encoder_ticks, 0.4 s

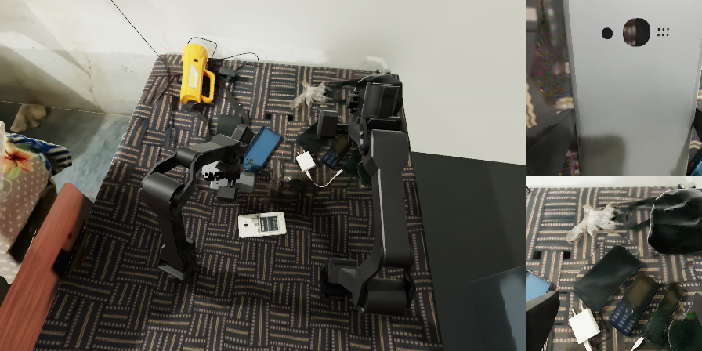R joints 2 70 78 -48 0 1, 347 -199 314, 77 2 -64, 2 -100 -2, 86. L joints -20 102 57 -37 -5 -109, 307 115 17, 15 4 -99, 99 -2 15, 73. Camera -164 -16 897, 50 3 -87, 10 -99 2
2065,2840,2934,1502,2045,2060,86,1824,3207,2694,1623,1991,813,73

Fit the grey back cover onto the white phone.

2065,2840,2934,1502,2045,2060,86,1787,3165,2704,1558,1991,762,67
